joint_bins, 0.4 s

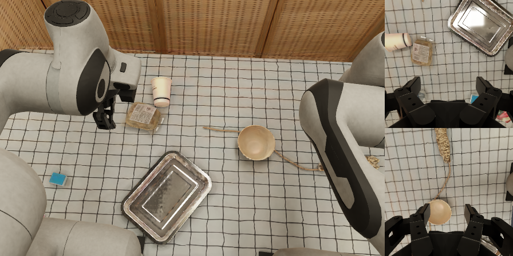R joints -1 -40 0 -154 0 114 46, 330 -255 290, -1 0 -100, -100 3 1, 54. L joints 1 -40 0 -154 -1 113 45, 328 247 290, -2 -1 -100, -100 0 2, 85. Camera -5 20 1025, 38 4 -92, 12 -99 0

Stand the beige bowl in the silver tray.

131 206 142 160 140 149 161 150 135 189 129 156 130 165 126 255
